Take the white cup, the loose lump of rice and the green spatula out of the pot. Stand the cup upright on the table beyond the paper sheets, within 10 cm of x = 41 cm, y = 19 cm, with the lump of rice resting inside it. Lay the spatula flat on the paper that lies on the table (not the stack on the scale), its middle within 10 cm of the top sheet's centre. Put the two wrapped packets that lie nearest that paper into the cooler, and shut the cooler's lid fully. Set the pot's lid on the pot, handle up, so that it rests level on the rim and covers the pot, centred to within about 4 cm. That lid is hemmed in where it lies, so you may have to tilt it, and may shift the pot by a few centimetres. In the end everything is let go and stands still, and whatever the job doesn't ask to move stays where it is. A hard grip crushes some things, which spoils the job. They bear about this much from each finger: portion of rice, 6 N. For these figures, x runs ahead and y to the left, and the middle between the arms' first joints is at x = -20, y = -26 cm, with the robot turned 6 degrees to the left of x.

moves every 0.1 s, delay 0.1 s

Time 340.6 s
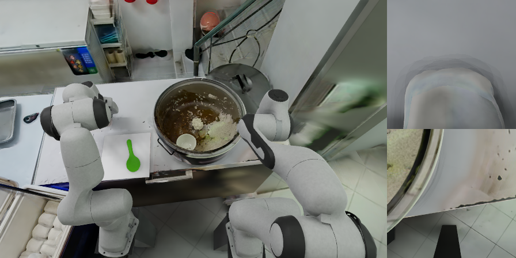C559 R578726376500600500600500495046e575639261 L372795443500600499598501517078e405667361

L500507501
L500508501
L500506501
L500503501
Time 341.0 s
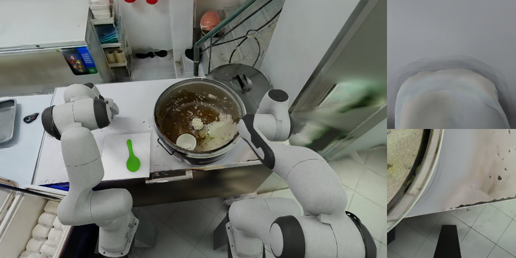C559 R578726376500600500600500495046e575639261 L372798443500600499598501517078e404669362

hold
L500500500501499500495
L500500500501499500495
L500500500500500500491
